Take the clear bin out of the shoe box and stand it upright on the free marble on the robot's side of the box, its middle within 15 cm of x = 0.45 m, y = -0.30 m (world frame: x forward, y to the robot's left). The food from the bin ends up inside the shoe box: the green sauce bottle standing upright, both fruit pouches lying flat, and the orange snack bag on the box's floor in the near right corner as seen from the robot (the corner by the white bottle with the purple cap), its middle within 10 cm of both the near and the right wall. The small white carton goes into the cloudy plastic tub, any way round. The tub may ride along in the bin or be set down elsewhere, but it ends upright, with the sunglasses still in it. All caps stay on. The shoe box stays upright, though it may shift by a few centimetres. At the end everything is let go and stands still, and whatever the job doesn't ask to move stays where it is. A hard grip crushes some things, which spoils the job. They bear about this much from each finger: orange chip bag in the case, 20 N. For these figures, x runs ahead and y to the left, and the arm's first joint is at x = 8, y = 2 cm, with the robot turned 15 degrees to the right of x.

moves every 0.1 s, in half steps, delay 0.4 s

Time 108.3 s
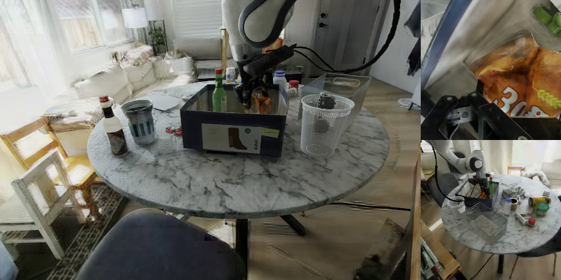C529 R538570431526596512415528455070e595439357

R508498502
R508498498
R506498498
R506498496
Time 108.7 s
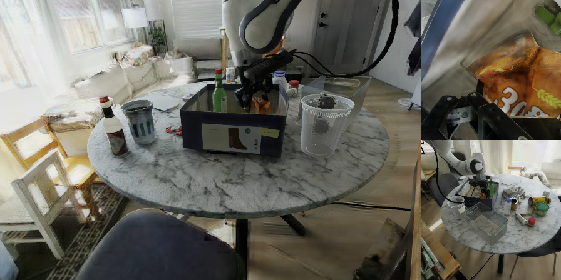C529 R539572431526596512415529456070e594441358

R504496496
R502494496
R500494496
R500494496
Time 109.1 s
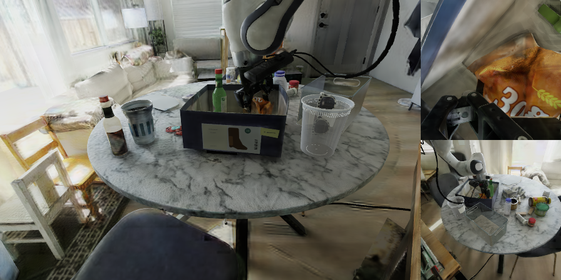C529 R539573432526595514415530456070e594440358

R500496496
hold
hold
hold
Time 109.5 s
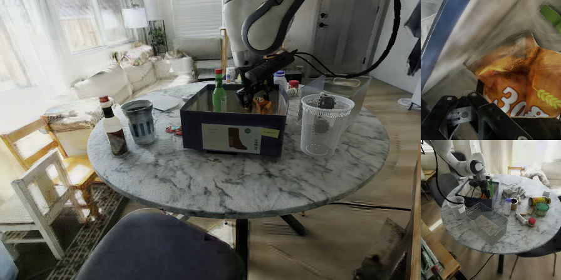C529 R540573432526595514415530456070e595440358

hold
hold
R498500502500500498519
R498500502500500498519
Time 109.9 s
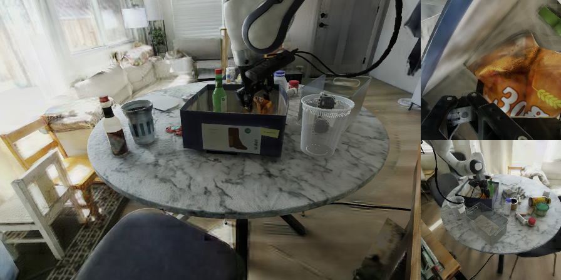C529 R540572431526596514415529456070e595440357

R498500502500500498516
R498500502500502498507
hold
hold
hold
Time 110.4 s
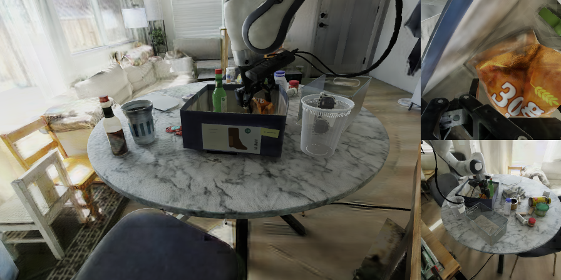C529 R540572431526596514415529456085e595440357

hold
hold
R498504502
R498504500
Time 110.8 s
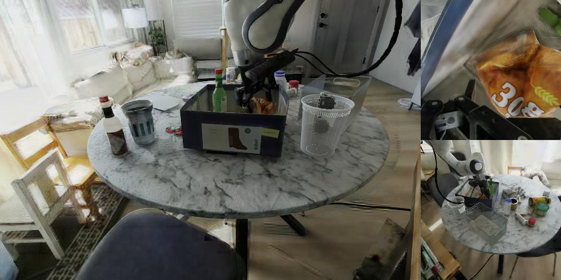C529 R540572431526596513415530456088e595440357

R494480498
R490454498
R488426496
R488404492
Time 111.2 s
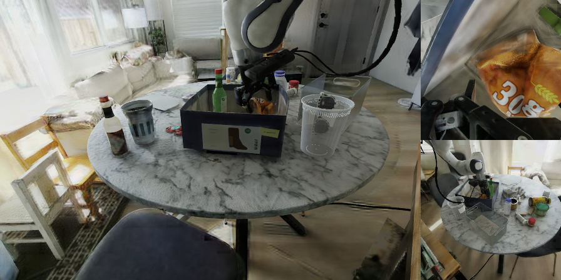C529 R540572431527595513415530457088e595440357

R489370486
R489344482
R529344477496498504500
R569356473494496506500
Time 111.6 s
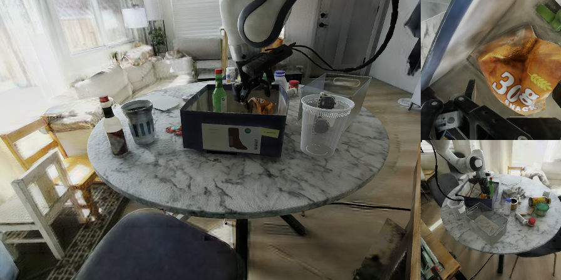C529 R538567432528595514415531457088e596438356

R623404471494496506500
R665450467492498506500
R690492464492498506500
R694514462492498508500
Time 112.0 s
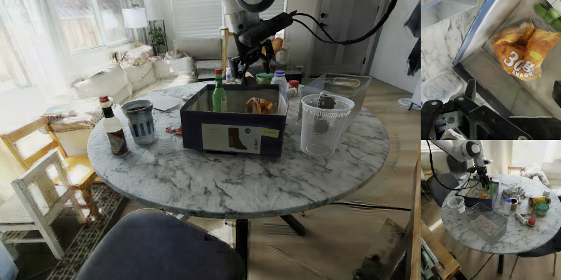C529 R538545432529594516415533458088e602432351

R686538461483510521500
R678552461475524533500
R658564462466534541500
R641570468466538543500
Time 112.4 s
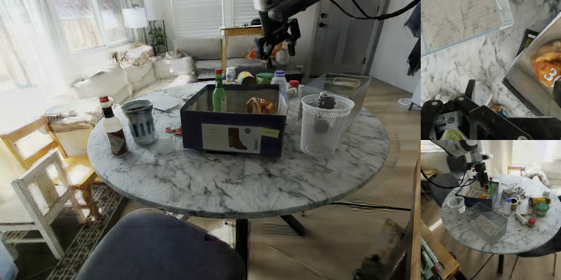C529 R559536431530594513415533459088e614423344

R601560474475530537500
R569550481481524531500
R531530485491512524500
R506518492497506516500
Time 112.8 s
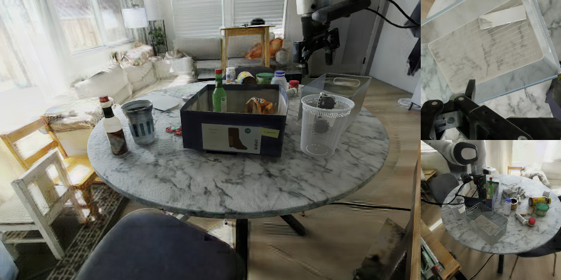C529 R586544428521598497407519468088e624419340

R494512496502502512500
R492508496502500510500
R492508498502500510500
R492508498502500510500
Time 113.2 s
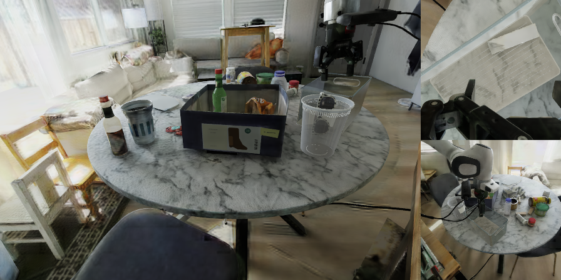C529 R599550425509598484402505479088e628419342

R496506498502500508500
R500504498
hold
R504498500
